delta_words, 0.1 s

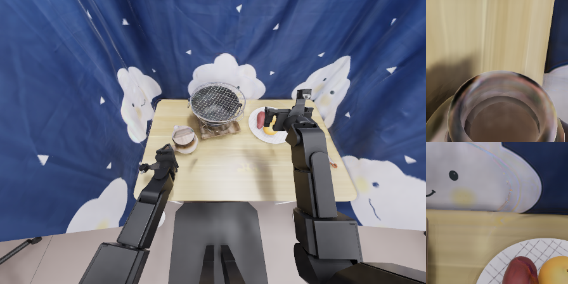R 245 377 339, -3 36 93, 100 0 4, 99. L -198 560 256, -13 43 89, -7 -90 43, 61. Base. Camera 638, 0 88 48, 100 0 0

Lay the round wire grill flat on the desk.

R tipaway 0 L right 2 near 23 tipnear 1 open 2 B500500500
